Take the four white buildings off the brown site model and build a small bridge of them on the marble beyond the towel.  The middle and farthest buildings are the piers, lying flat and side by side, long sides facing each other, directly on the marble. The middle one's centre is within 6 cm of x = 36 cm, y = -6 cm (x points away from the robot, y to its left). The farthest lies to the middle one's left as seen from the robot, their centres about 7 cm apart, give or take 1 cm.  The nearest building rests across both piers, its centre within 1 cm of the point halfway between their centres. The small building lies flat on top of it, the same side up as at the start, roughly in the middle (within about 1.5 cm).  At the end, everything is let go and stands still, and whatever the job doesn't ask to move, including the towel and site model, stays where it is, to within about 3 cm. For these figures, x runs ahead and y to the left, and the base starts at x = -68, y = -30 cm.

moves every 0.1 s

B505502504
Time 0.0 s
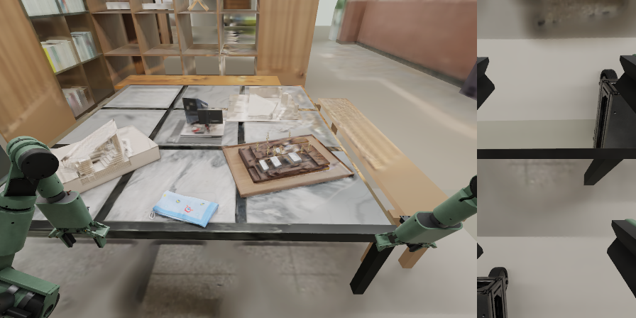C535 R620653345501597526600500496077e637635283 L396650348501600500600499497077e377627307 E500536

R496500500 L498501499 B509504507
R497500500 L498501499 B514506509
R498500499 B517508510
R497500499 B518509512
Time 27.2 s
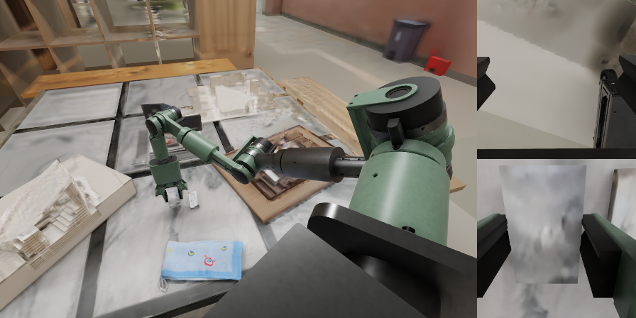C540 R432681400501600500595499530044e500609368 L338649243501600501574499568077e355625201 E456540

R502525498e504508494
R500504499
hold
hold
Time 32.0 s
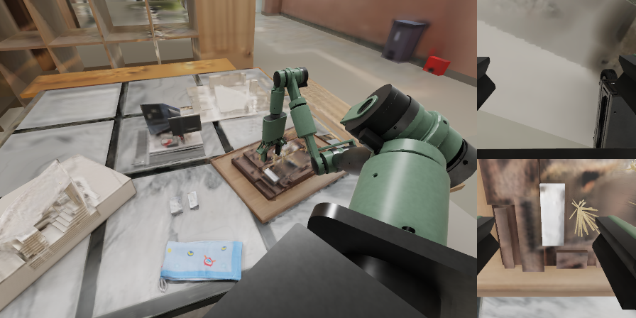C540 R530656437501600500584499555062e562619386 L338649243501600501574499568077e354625201 E456540

hold
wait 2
R501514500e502506493
R503544498e507518478
R507564494e511526467
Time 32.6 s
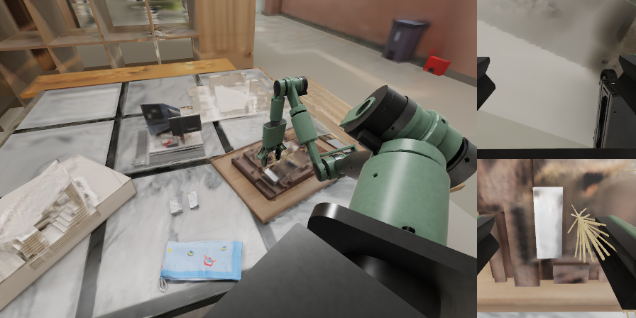C540 R531667437500600501583499555062e564622382 L338649243501600501574499568077e354625201 E456540

R508553492e510521472
R505523495e505509487
R501505498
hold
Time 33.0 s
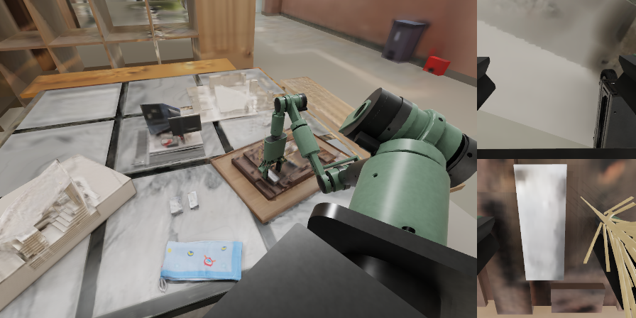C540 R533678435501600500583499555062e566627375 L338649243501600501574499568077e354625201 E456540

hold
hold
R500500500500500500460
R500500500500500500460
R500499500500500500460
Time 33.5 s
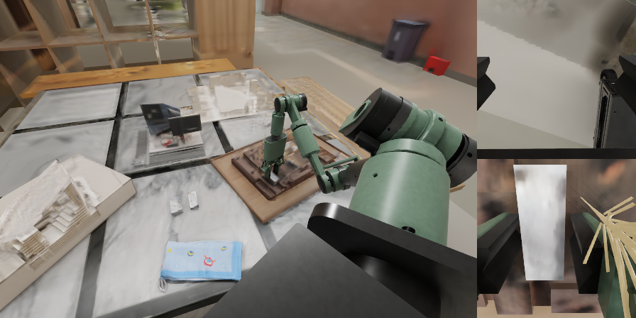C540 R533678435501600500583499555031e566627375 L338649243501600501574499568077e354625201 E456540

R500500500500500500467
R500500500500500500473
R500500500500500500473
R499482502500500500473e498494508
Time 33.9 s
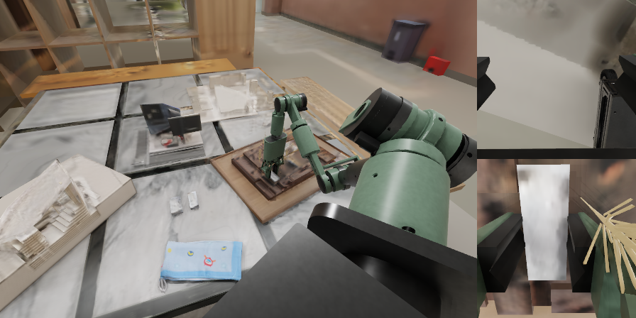C540 R533677435501600500583499555028e566626377 L338649243501600501574499568077e354625201 E456540

R498444503e493481525
R500419501e491471536
R501433499e493475529
R500471500e496488513
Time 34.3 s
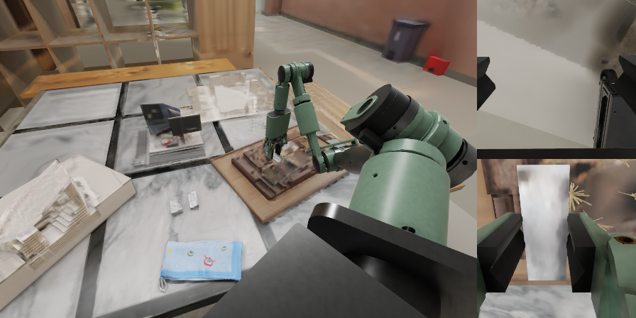C540 R533650435501600501583499555028e563618387 L338649243501600501574499568077e354625201 E456540

R500494501
hold
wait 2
R489504498499496501490e493501499
R458513492497485502490e475503498
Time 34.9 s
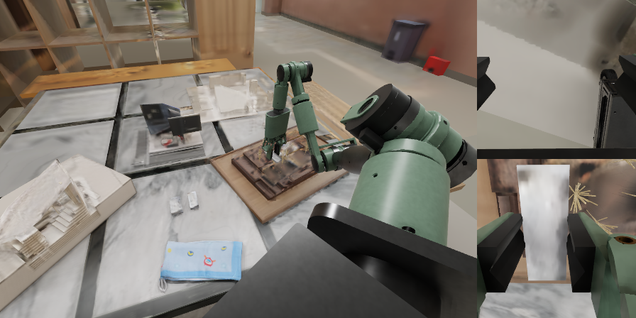C540 R529651434500600499580500560028e559617387 L338649243501600501574499568077e354625201 E456540

R420521482496472503490e451503495
R391521471496461504490e432500491
R374516460497453504490e420493488
R369508452500451503490e416485485
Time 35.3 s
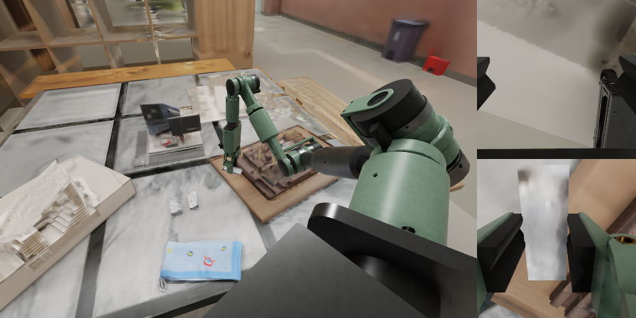C540 R482660421498600493530507595028e532616383 L338649243501600501574499568077e355625201 E456540

R378499450503452502490e421478482
R397493453505457501490e431475481
R422489463506468500490e447477483
R455492477504481499490e468484489
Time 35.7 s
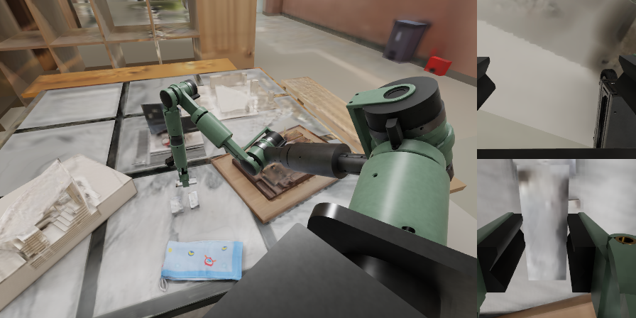C540 R442658404500600499473501596028e506608376 L338649243501600501574499568077e355625201 E456540

R482495491502493500490e488493496
R497499499
hold
hold
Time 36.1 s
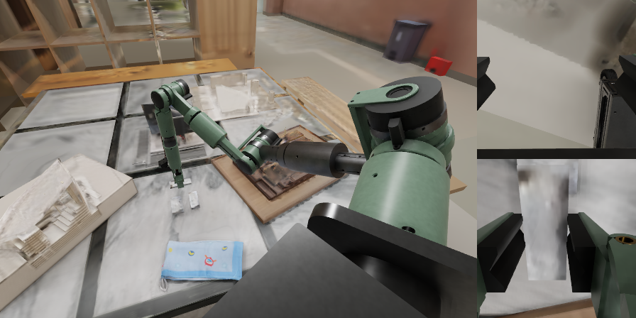C540 R440657402500600501470499595028e504607375 L338649243501600501574499568077e355625201 E456540

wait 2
R499514500e503505497
R497546500e508516490
R498569498e511523484
R501557497e509519486
